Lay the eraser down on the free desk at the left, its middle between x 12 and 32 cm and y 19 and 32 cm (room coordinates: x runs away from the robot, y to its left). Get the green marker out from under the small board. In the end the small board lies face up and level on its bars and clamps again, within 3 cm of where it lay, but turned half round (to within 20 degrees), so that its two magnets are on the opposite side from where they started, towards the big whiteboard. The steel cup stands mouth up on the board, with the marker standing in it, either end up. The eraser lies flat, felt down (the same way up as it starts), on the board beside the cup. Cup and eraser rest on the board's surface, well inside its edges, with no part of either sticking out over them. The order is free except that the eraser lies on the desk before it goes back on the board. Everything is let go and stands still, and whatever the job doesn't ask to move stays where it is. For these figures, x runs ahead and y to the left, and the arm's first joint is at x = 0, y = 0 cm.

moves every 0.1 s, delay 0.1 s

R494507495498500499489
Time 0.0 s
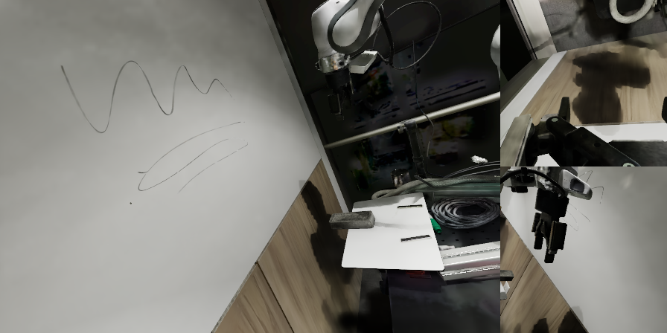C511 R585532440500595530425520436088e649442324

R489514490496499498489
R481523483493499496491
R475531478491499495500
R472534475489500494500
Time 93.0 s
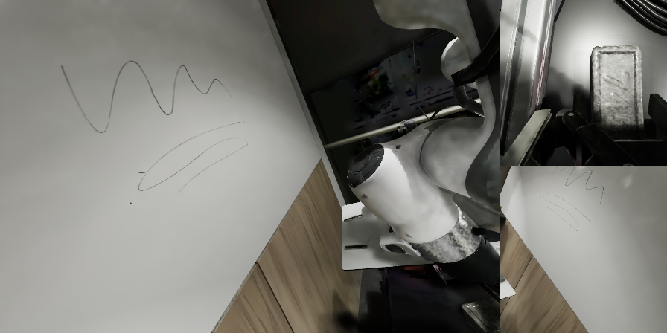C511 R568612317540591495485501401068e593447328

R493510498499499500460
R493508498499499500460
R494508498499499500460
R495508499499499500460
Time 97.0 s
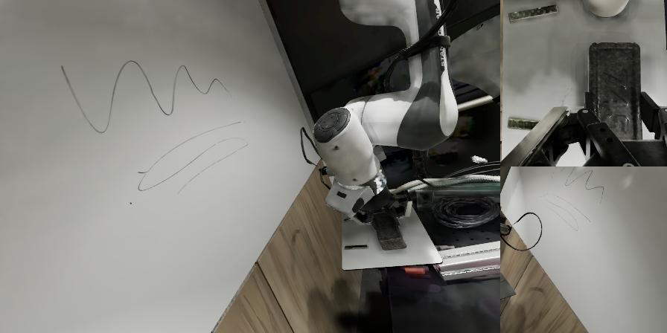C511 R554596370522591534590495456048e607440346

R499512509
R498511509
R497510509
R496506508
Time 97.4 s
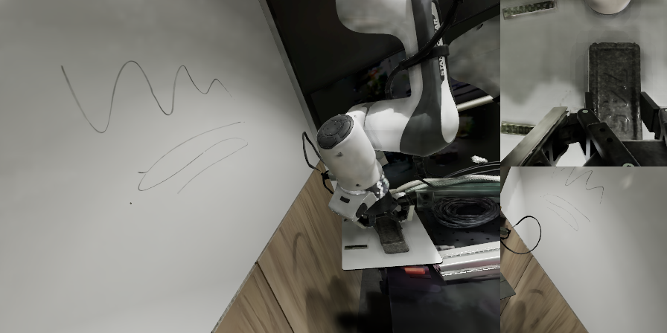C511 R554599371523591534590494456048e603441345

R497505508
R497505508
R497505508
R497505507
R497505507
R497505507
R497505507
R497505507501499501522
R497505507501499501522
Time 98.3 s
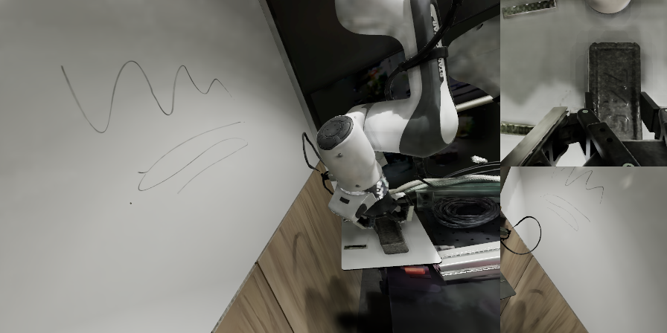C511 R554600371522591534590494457048e603442345

R497505507501499501522
R498504507501500500516
R498502506501500500508
R497500504
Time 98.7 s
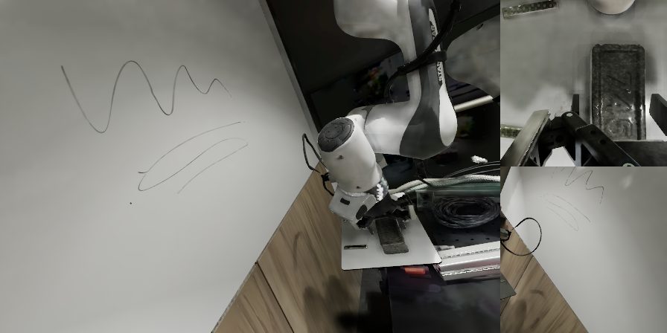C511 R554601372522591534590494457070e601442345

R498499501
hold
R500498499
R500498499
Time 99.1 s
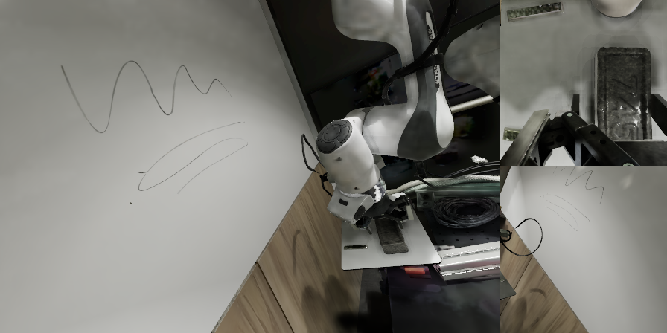C511 R553601373522591535590495457070e600442345

R500499499
R501499499
R499489495500500500519
R496480491500500500519
R492460484500500500517
R490442477500501500508
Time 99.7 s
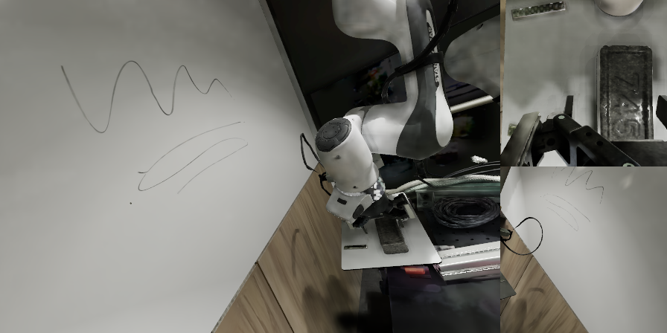C511 R552599373521591535590496458084e603442345

R489430471
R490424467
R497443475498499498500
R503465483497499498500
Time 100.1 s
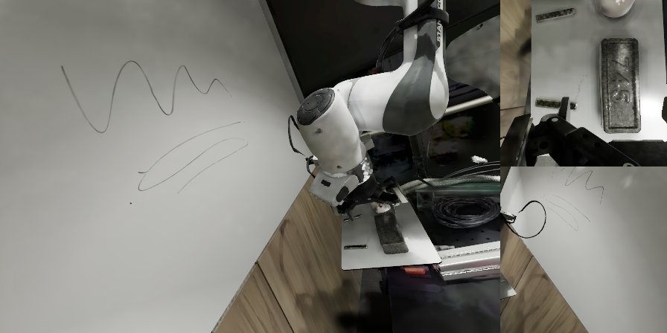C511 R546582367520591537590498456088e616438348

R508484491498499497500
R510494494498499496500
R510498494498499495500
R510498494498499496500
